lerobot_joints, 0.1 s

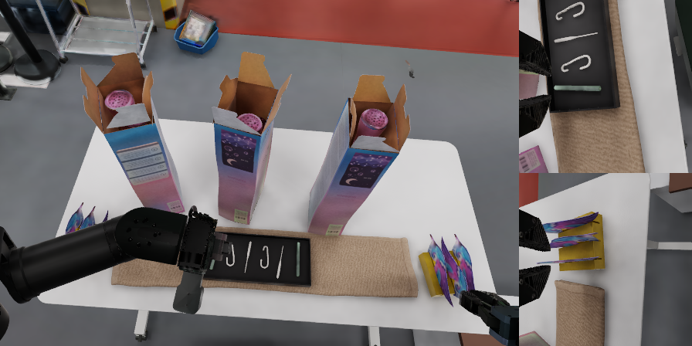R joints 90 -62 -69 -122 96 -31 6, 317 -518 137, 57 0 -82, 0 100 0, 18. L joints -67 38 -83 -105 -49 -32 -72, 436 65 98, 30 -7 -95, 20 98 0, 25. Camera 156 2 937, 50 -5 -86, -1 -100 5
{"right_j1.pos": 90.5, "right_j2.pos": -61.6, "right_j3.pos": -68.9, "right_j4.pos": -121.8, "right_j5.pos": 96.3, "right_j6.pos": -30.8, "right_j7.pos": 5.7, "right_grip.pos": 19, "left_j1.pos": -67.3, "left_j2.pos": 38.4, "left_j3.pos": -83.3, "left_j4.pos": -104.6, "left_j5.pos": -49.1, "left_j6.pos": -32.1, "left_j7.pos": -72.1, "left_grip.pos": 26}

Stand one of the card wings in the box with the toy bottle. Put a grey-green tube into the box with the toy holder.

{"right_j1.pos": 90.5, "right_j2.pos": -65.0, "right_j3.pos": -66.7, "right_j4.pos": -118.3, "right_j5.pos": 99.0, "right_j6.pos": -28.5, "right_j7.pos": 2.7, "right_grip.pos": 18, "left_j1.pos": -65.8, "left_j2.pos": 38.3, "left_j3.pos": -84.3, "left_j4.pos": -103.5, "left_j5.pos": -51.9, "left_j6.pos": -31.6, "left_j7.pos": -70.1, "left_grip.pos": 26}
